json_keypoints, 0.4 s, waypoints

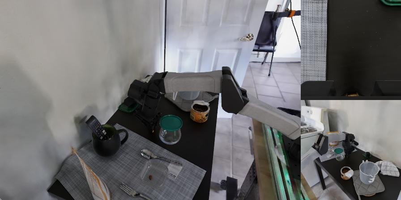R 541 46 14, 28 -6 -96, -18 -98 1, 18. Camera 317 551 558, 34 -75 -57, -92 -39 -3
{"arm": {"points": [507.4, 53.9, 128.4, 544.8, 64.9, 13.4, 538.0, 27.9, 13.8]}}

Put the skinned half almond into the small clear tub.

{"arm": {"points": [508.7, 54.1, 128.1, 545.9, 58.7, 13.5, 541.5, 35.0, 13.6]}}
